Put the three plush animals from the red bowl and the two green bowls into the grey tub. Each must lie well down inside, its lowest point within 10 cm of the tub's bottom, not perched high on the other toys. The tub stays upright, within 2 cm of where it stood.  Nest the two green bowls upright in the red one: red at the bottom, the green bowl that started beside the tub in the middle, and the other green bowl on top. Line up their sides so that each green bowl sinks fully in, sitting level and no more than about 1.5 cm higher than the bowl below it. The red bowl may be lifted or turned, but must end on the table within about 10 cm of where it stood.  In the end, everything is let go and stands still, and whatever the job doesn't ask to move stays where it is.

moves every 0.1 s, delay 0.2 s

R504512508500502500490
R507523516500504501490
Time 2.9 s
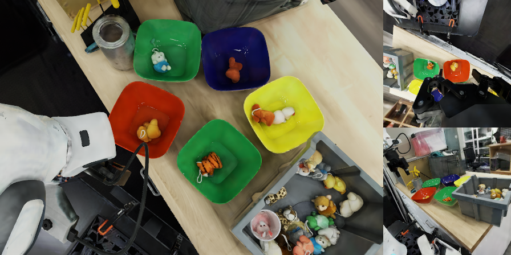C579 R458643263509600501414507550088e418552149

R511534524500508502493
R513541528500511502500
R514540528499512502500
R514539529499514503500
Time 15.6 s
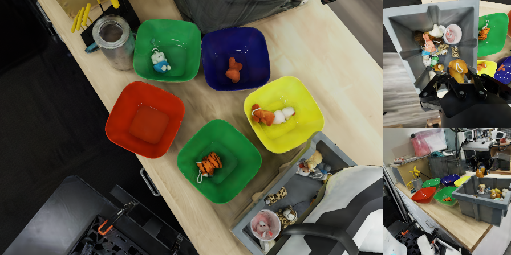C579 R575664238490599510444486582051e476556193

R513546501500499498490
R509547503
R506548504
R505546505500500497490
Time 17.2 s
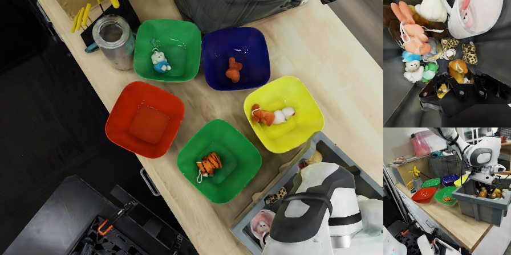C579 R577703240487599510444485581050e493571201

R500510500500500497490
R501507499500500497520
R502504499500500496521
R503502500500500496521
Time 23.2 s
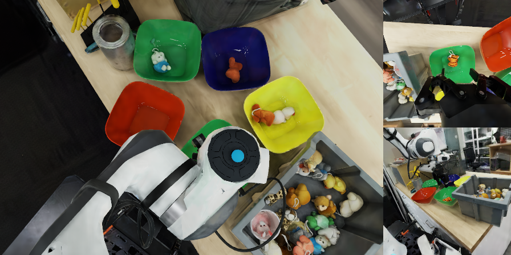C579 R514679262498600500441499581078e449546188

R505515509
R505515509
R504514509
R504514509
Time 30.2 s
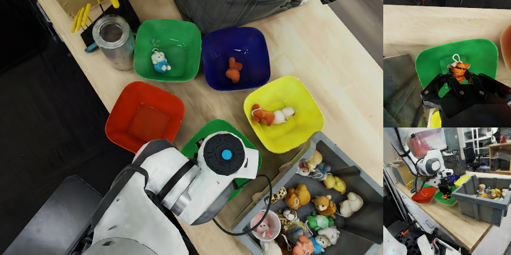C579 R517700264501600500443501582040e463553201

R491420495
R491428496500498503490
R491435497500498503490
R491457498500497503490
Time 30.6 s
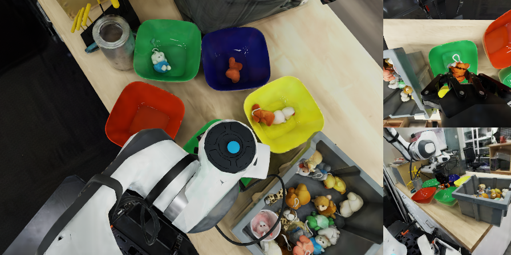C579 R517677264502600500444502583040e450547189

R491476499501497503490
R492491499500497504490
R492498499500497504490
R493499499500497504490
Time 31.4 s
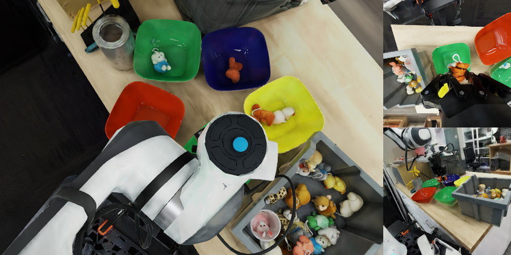C579 R515664263501600500443500582040e443545183

R502498499
R502498499
R502499498
hold
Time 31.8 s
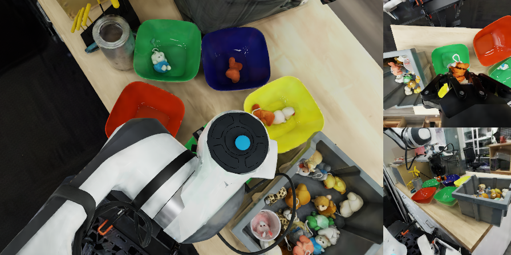C579 R514664263499600500442500581040e443545183

hold
hold
hold
hold
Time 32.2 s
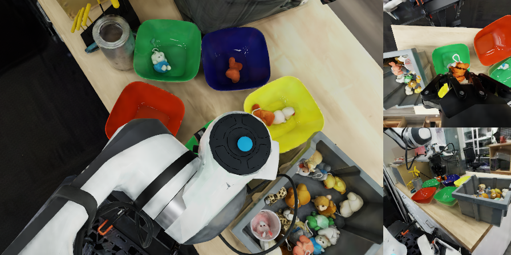C579 R515664263500600500442500582040e443545183

R514498497
R528496494500498500490
R541495492500495500490
R550496492500492500490
R549499494499492500490
R550501495499490500490
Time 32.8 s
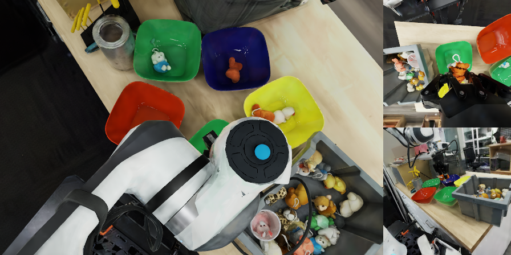C579 R521661261500600501440499580040e444545183

R551502496498489501490
R549502497498489501490
R551502496498489500490
R552502496498488500490
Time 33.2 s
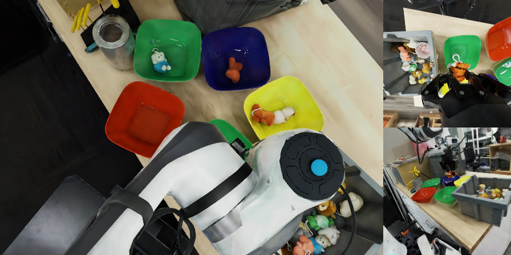C579 R534659258500600501433499574040e450546185

R549503497498489500490
R551503496498489500490
R553502496499488501490
R551503497499489501490
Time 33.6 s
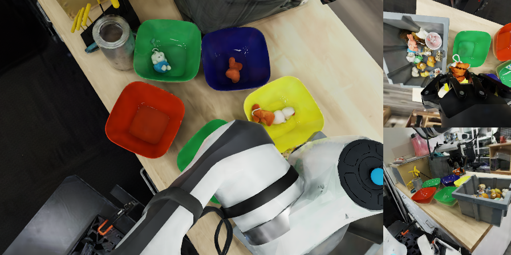C579 R547657255500600501425500566040e456548189

R552503497499489501490
R553503497499489500490
R551504498499489500490
R552508497499489500490
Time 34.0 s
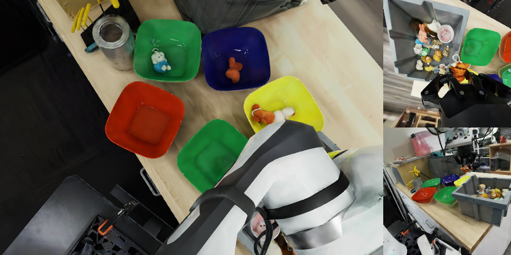C579 R560655253500600501418500557040e463550192

R553512497499488501490
R551515498499489501490
R548526498498489501490
R545536499498489500490
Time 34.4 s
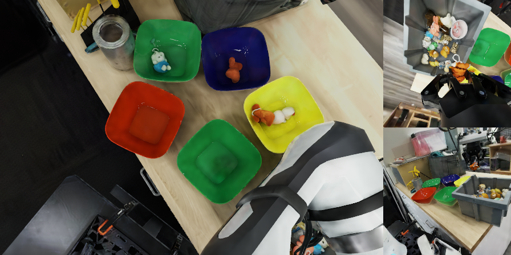C579 R573654250500600501411500546040e471554194

R540540500499489500490
R532547502499490500490
R526551504499491499490
R522551505500492498490
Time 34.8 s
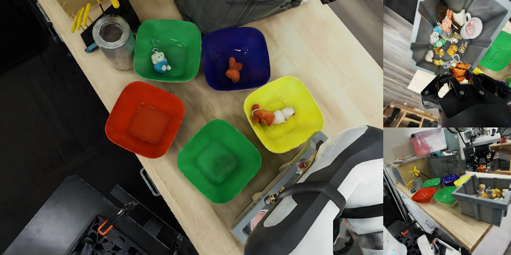C579 R583661248499600500407499536040e480560198

R517554506500495498490
R514555506501497498490
R512553506501498497490
R511552506
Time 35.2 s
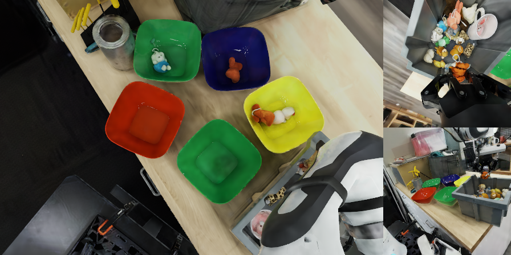C579 R586672247498600499405498530040e485564200

R509549505
R506545504
R505540503
R505531503
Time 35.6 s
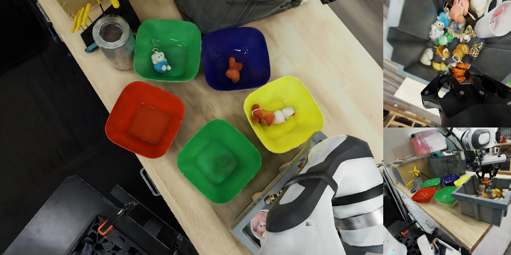C579 R588687248498600500404498528040e491570202

R504526502
R504523502
R504522503
R504522503
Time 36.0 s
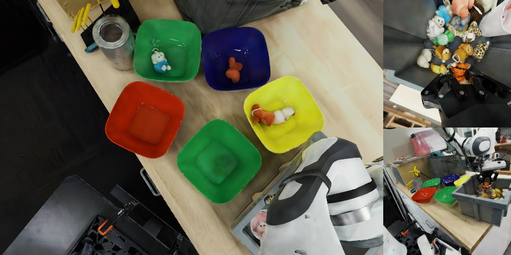C579 R588693248498600500404498528040e493573204

R504522503
R504522502
R504522502
R504520502
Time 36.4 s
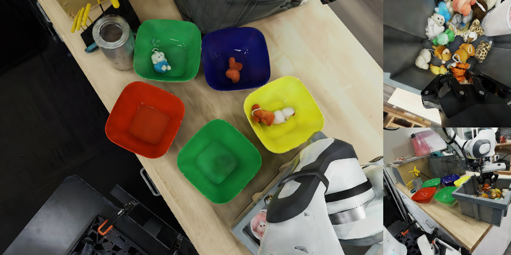C579 R588696248498600500404498528040e494574204

R503517502500500498520
R503514503500500498520
R504512503500500498520
R504511503500500498512
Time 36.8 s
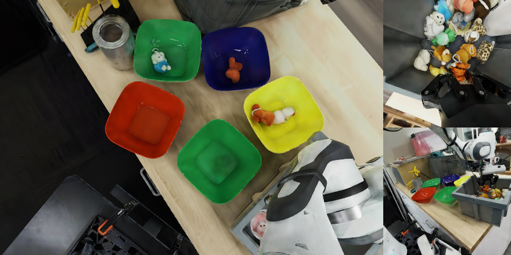C579 R588699248498600500404498528044e495575204

R504511503
R504511503
R503508502
R502504502
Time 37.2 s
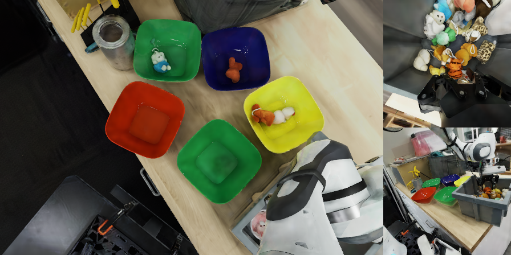C579 R589700248498600500404498528060e495576205

R501500501
R501498501
R501497501
R501498500
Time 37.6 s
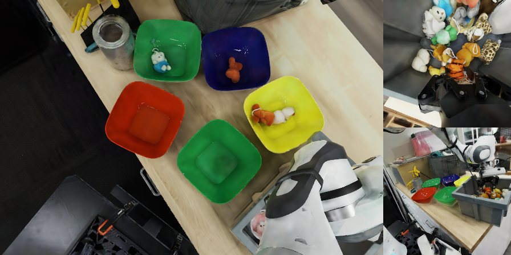C579 R589702249499600500404499528060e496577205

hold
hold
R499500498
R499500498
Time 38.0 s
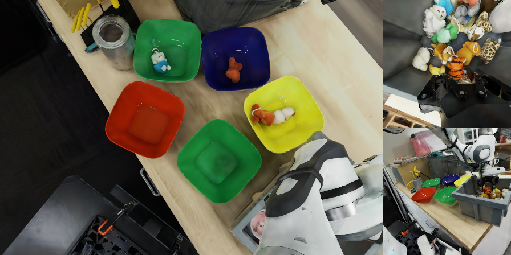C579 R589702249500600500404500528060e496577205

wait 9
R499485499
R499470499
R500449499
R499433499
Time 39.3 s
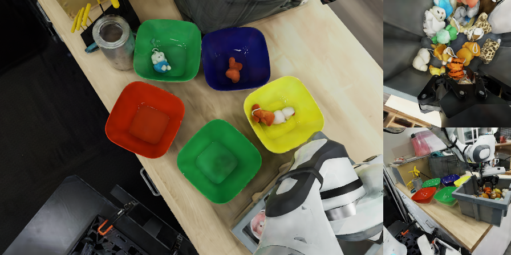C579 R589701249499600500404499528060e495576205

R498423499
R497421498
R493424501500498500500
R489429505499496500500
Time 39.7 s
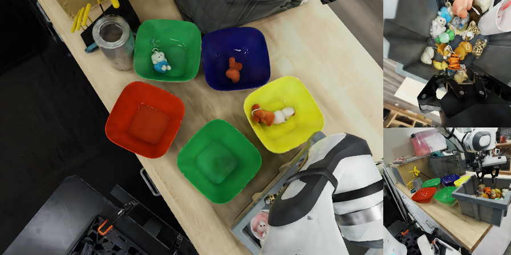C579 R590688250499600500404499529060e492571203

R480445513499495501506
R473459521499494501506
R472472523499494502500
R469485526499494502500
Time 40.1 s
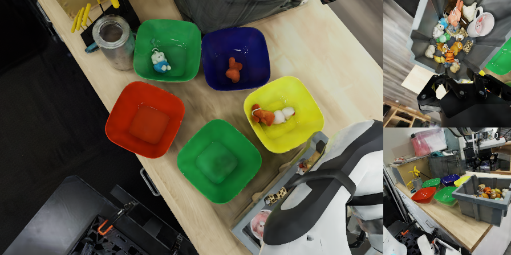C579 R586664252498600501404498526064e485564201

R467493527499494502500
R467497526499494501500
R465499526499494501500
R462500526499493501500
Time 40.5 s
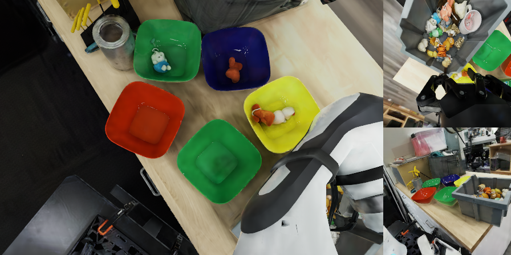C579 R578660262495600500402495521066e481562202

R463499524499494501500
R462499524500494502500
R462499524500494502500
R464498523500494502500
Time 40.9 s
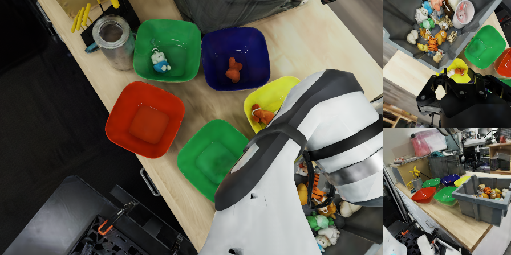C579 R569661270493600500401493516066e479561204

R463498524500494501500
R462499526500494501500
R463499525500494502500
R463499526500494502500
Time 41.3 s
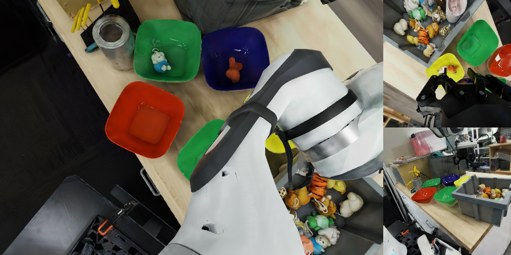C579 R558662281490600499401491509066e476561206

R463499526500494502500
R465499525500494502500
R465500527500494502500
R465501528500494502500
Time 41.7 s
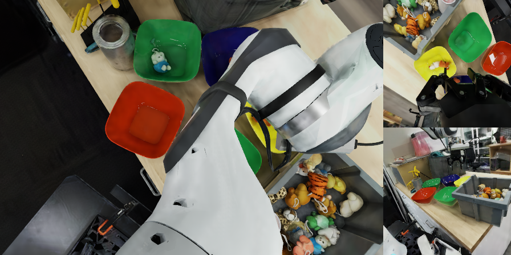C579 R548662289488599498401488504066e474561208

R467502528501494502500
R467504530501494502500
R467504532501494503500
R469504532501494503500
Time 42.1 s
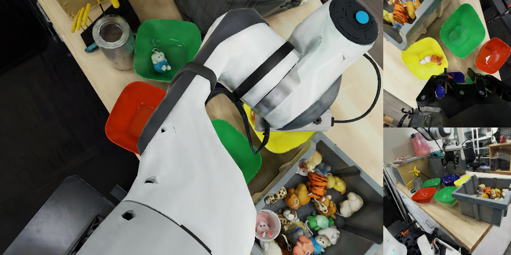C579 R536662298486599497401486497066e472561211

R468503534501494503500
R469503536501494503500
R470502535501495503500
R470502537501495503500
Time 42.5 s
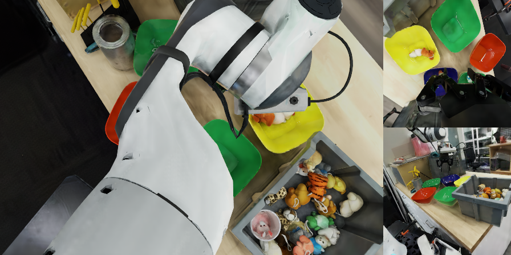C579 R527664305485599496402484492066e471562213

R470502538501495504500
R471502537501494504500
R470503537501494504500
R470504538501494504500
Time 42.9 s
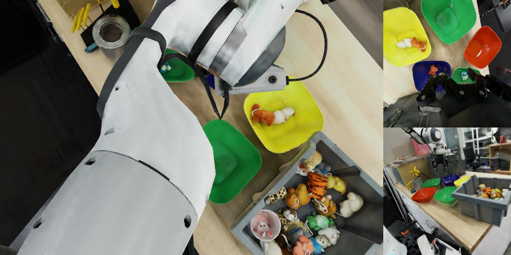C579 R516665314483598495403482486066e470564218

R471504537501495503500
R471507538501495503500
R470510538501494503500
R472511536500494503500
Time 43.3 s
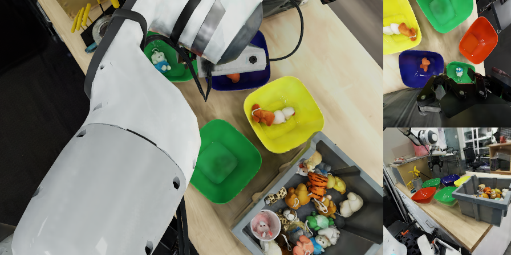C579 R506666323480598494404479480066e470567223

R473516535500495503500
R475520534500495503500
R477522532501495502500
R480526529501496502500
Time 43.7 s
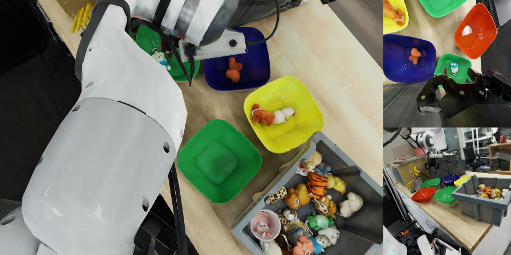C579 R494670333477597492406476475066e469573230

R483526526501497501500
R487525524
R491521523502498500500
R496514520503499500500
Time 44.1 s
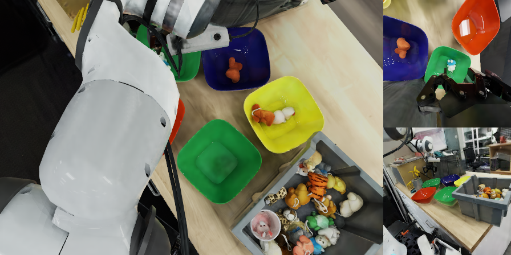C579 R486678339475596490408473471066e469579235

R498512519503499499500
R500510517504500499500
R500509516504500499500
R499509516504500499500
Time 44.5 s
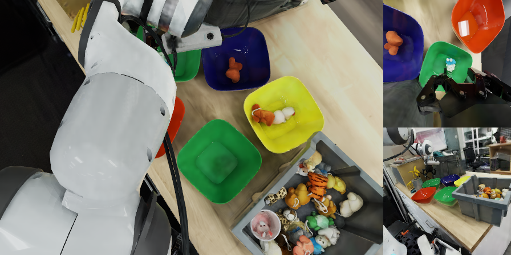C579 R483683342474596489409472470066e469583238

R500509515503500499500
R500509515503500499500
R500509515503500499500
R501507514503500499500
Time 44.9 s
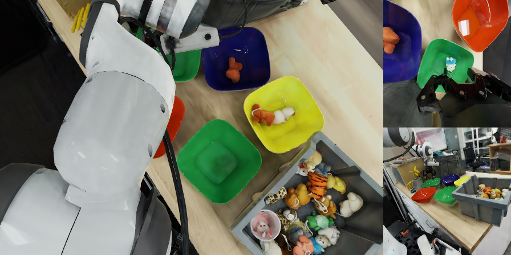C579 R482686343474596489409472470066e469585239

R502505514504500499500
R503502513504500499500
R504501512504500499500
R504500511503500499500
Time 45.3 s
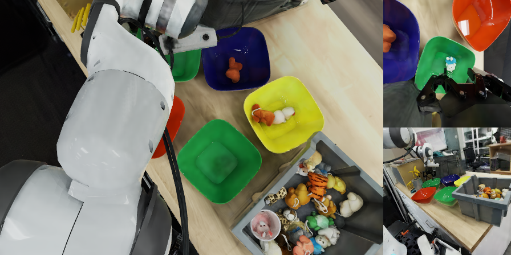C579 R481688344474596489409472470066e469586240

R504500511503500499500
R503500509503500499500
R502501507
R501501503
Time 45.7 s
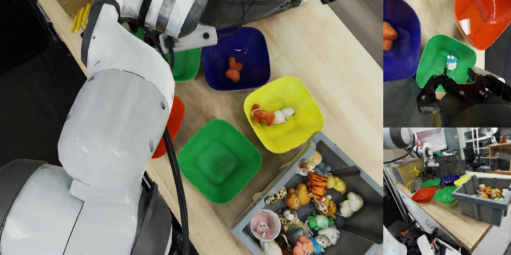C579 R481688345475596490409473469066e469587241

hold
hold
hold
hold
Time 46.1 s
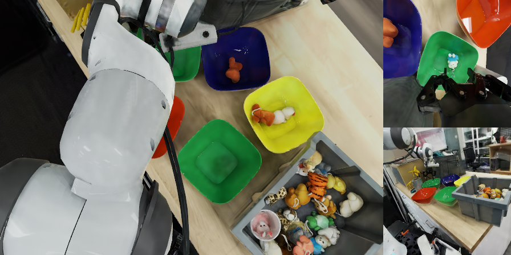C579 R482689347475597492409474469066e469588241

hold
hold
hold
hold
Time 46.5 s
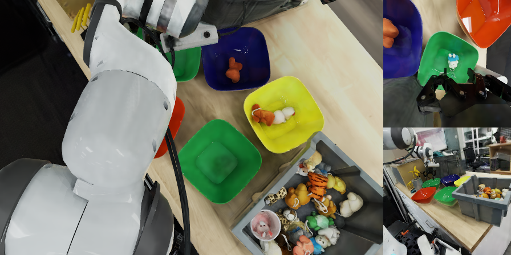C579 R482688347475597492409474469066e469588241

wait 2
R497511498500500500506
R495523497500500500506
R493534496
R491542496
R491540495
R491536495
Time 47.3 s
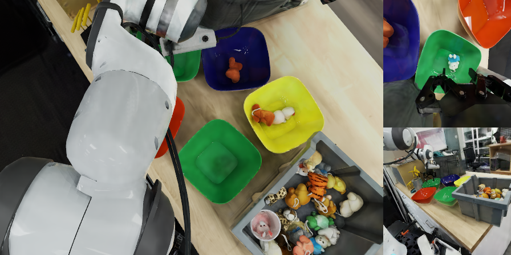C579 R481692347475596492409474469073e469589241

R491530495
R492526495
R493521496
R493518496
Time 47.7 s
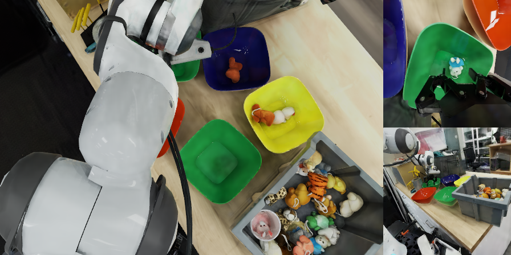C579 R478705345474596492409473470073e470593243

R495512497
R497507497
R499503498
R500501498
